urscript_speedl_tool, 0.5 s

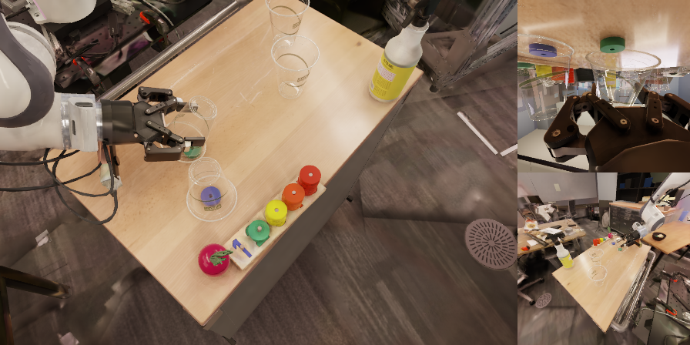R -103 530 368, 91 35 22, -23 -2 97, 72. Camera 601, 1 89 45, 100 -1 0

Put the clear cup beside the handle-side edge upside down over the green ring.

speedl(in_tool([-0.001, -0.023, 0.000, -0.01, 0.00, 0.00]), a=5)
rq_move(44)
